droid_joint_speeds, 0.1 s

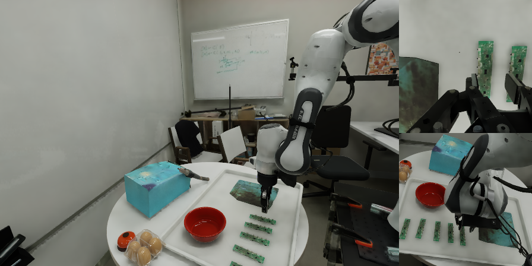R joints 8 25 -2 -146 6 171 -3, 439 34 73, 0 0 -100, -8 100 0, 41. Camera 302 740 590, 50 -82 -27, -86 -51 -5

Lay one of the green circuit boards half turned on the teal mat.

[-0.03, 0.26, 0.04, 0.12, 0.02, 0.13, -0.02, 0.54]
